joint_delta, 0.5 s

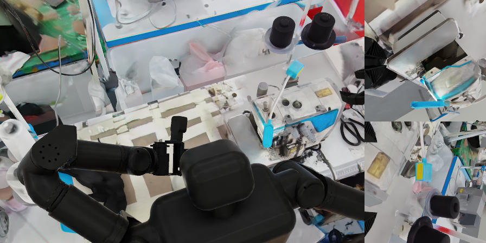R joints 36 -52 -91 -121 -20 65 96, 265 -549 299, 72 39 -57, 48 -88 0, 94. L joints 46 145 46 -148 154 -6 -1, 215 -112 175, -6 -86 -51, -56 -40 72, 9. Camera -251 197 1327, 48 -18 -86, -35 -94 0

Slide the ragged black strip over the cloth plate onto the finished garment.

L510560541568506559457491
